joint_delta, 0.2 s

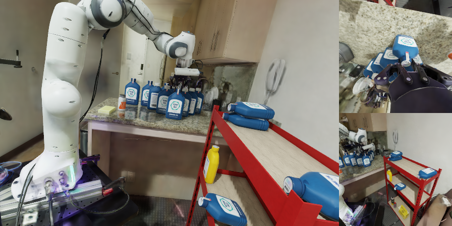R joints -12 7 8 -102 16 124 -67, 666 -1 196, 27 22 -94, -79 61 -9, 37. Camera -196 -661 342, 75 61 -27, 66 -74 15

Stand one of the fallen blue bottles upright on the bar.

R498494503485522515488463
